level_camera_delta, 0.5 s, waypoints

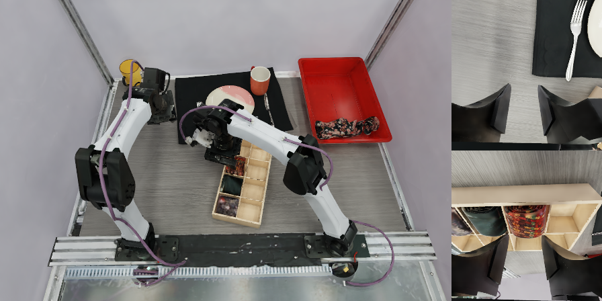R 12 806 412, -3 100 1, 24 0 97, 49. L -229 759 552, -8 84 54, 98 -3 19, 40. Camera 911, -1 87 48, 100 2 0

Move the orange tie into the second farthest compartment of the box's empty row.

R510507499497499495501 L495506489495502502501
